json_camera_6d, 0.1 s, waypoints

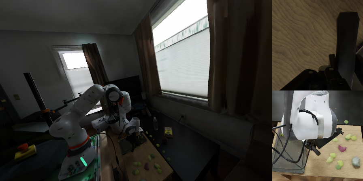R -21 615 839, -5 98 21, -94 -12 33, 24. Camera 885, -18 -96 -22
{"arm": {"position": [-0.021, 0.615, 0.839], "rotation": [-0.343, 0.183, -0.921, -0.938, -0.119, 0.326], "gripper": 0.024}}

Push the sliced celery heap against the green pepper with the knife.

{"arm": {"position": [-0.053, 0.608, 0.831], "rotation": [-0.770, 0.201, -0.605, -0.633, -0.129, 0.763], "gripper": 0.000}}
